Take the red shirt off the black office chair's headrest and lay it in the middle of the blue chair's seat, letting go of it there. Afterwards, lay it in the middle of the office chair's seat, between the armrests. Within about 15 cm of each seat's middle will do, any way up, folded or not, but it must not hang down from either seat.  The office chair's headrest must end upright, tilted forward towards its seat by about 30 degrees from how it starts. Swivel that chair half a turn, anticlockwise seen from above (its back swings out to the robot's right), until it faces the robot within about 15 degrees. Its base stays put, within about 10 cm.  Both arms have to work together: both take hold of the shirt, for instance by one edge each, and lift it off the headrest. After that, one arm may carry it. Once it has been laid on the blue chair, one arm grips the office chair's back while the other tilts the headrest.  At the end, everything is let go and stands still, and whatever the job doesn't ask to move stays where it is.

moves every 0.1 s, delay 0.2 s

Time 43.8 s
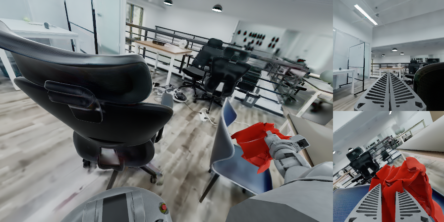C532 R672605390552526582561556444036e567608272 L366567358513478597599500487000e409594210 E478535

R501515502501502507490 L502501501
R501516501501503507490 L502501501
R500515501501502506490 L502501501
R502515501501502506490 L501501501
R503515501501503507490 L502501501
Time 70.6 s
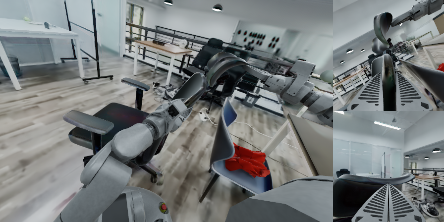C532 R596520409442491581581499558000e619572274 L539565379556501583573547450035e447600245 E478535

R492502502
R488502503
R485503503
R485504503
R489505502
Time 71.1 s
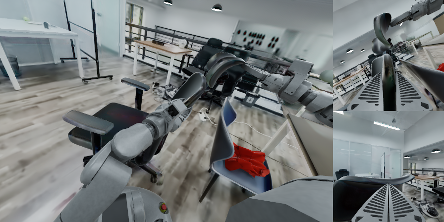C532 R593519410442490581582499558000e619572274 L539565379556501583573547450035e447600245 E478535

R491505502
R493500502
R493500503
R493500502
R493499502
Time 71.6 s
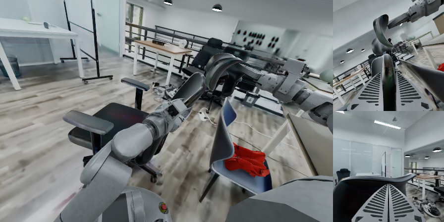C532 R589520411442491581581500559000e618573275 L539565379556501583573547450035e447600245 E478535

R493499502
R494499502
R494499501
R494499501
R494499501
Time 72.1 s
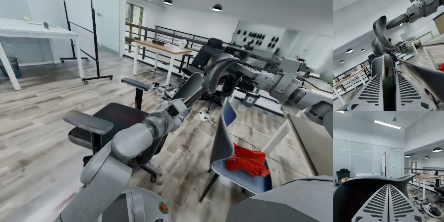C532 R586520412442491581581500558000e618573275 L539565379556501583573547450035e447600245 E478535

R494499501
R494499501
R495499501
R495499501
R494499501
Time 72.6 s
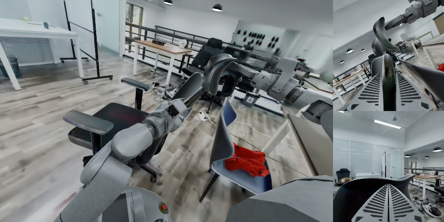C532 R584521412442492581581500558000e618574275 L539565379556501583573547450035e447600245 E478535

R494499501
R495498501
R496498501
R498498500
R498498500
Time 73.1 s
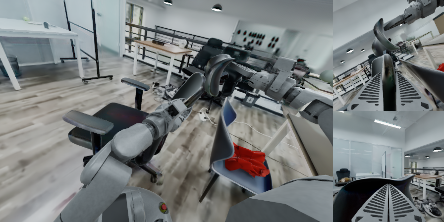C532 R582521413442492581581500558000e617574276 L539565379556500583573547450035e447600245 E478535

R499498500
R499498500
R499498500
R499498500
R499498500
R501498498 L501499499501500500540
R504498496 L501499499501500500540
R509498493 L500500499500500500540
R512500492 L499503499499500500530
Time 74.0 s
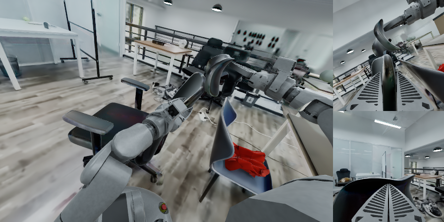C532 R582520412441491581581500559000e617574275 L539563379556499583573547451065e448600245 E478535

R514501492 L499503499499500500521
R510503495 L499503500499500500510
R511504496499501500514 L497502498
R513504494499501500505 L495501495
R515505492 L494501494
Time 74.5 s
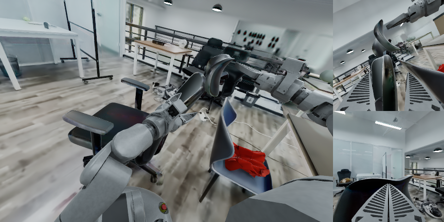C532 R587520408441491580581500559002e618574273 L539564378556500583573547451094e447600244 E478535

R515505492499502501500 L494501495
R511504496499502501505 L496501497
R509505496499502501507 L493501495
R511506494498502502506 L490501492
R513508493498503503505 L488501490
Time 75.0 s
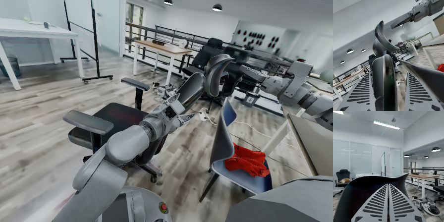C532 R592521405443491582582502558001e618575270 L536564376556500583573547451094e446601241 E478535

R513509494498503503505 L489501490
R509506497499502502505 L493501494
R509506497499503503506 L492502496499500500492
R511508495498504504506 L487501496499499500492
R513510495498504504505 L485502496
